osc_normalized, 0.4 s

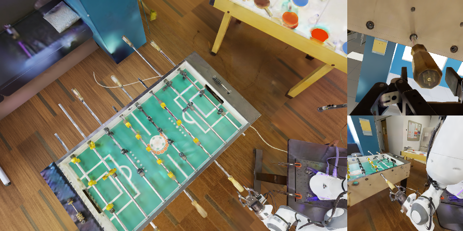R 551 114 73, 77 -63 1, 61 75 -27, 56. Camera 1045 -2 1396, 4 -25 -97, -99 -16 0

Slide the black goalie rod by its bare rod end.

[0.006, 0.006, 0.024, 0.004, 0.006, -0.003, -0.26]
